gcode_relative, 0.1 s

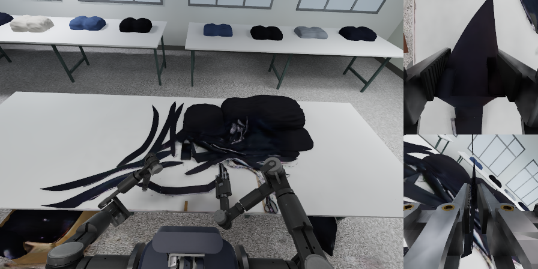R 551 -161 248, 100 0 -10, 6 -76 64, 8. L 488 325 91, -3 27 -96, 100 8 0, 48. Camera -53 -17 1211, 67 -1 -74, 1 -100 3

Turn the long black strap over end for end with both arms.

T1 G91 G1 X-0.7 Y-3.1 Z-4.3 A1.3 B-0.1 C0.0 S2.1
T2 G91 G1 X0.1 Y2.3 Z-0.2 A1.0 B0.0 C-0.1 S43.4
